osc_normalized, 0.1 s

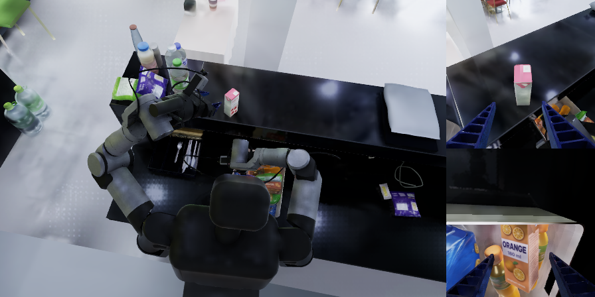R 443 -64 98, 31 -6 -95, 95 6 30, 71. L 460 88 582, 70 -54 -47, -61 -79 -1, 60. Camera -132 10 1352, 46 3 -89, 10 -100 2

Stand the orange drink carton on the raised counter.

[0.017, -0.004, -0.035, 0.000, 0.000, 0.000, -0.35, 0.000, 0.000, 0.000, 0.000, 0.000, 0.000, -0.17]
